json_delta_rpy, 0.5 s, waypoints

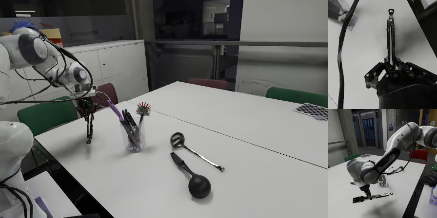R 474 425 128, -10 -21 -97, -86 51 -2, 28. Camera 36 -657 643, 65 64 -41, 68 -73 -6

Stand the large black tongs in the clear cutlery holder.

{"arm": {"position": {"x": 2.1, "y": 1.4, "z": -1.6}, "rotation": {"roll": 0.2, "pitch": 0.2, "yaw": 0.3}, "grip": 0.01}}
